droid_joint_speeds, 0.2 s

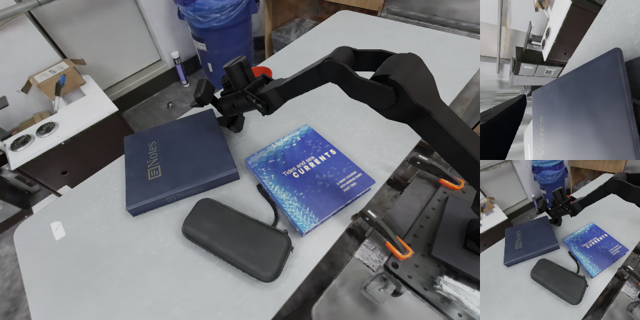R joints -4 150 107 17 -21 67, 678 18 69, 86 31 -41, -30 -34 -89, 84. Camera 228 323 516, 45 -40 -80, -79 -60 -14

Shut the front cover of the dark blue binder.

[-0.05, -0.16, -0.32, 0.17, -0.03, -0.02, 0.02]
